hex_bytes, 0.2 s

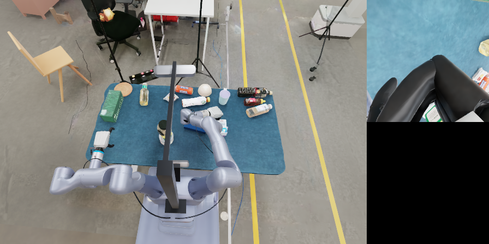R 193 1138 694, -19 91 37, 85 -3 53, 92, tips -24 77 135, -35 156 140, -32 79 89, -45 82 71, -59 81 57. L -451 1100 513, 28 85 45, 5 -48 88, 92, tips -1 76 137, 13 155 144, 18 81 91, 33 83 75, 50 82 65. Camera 1274, 0 87 50, 100 0 0

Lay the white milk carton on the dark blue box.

7C38277C07DD7FE88304A80080080080080080080080080080080080080080080080080080080080080006B800800800800800800800800800800800800800800800
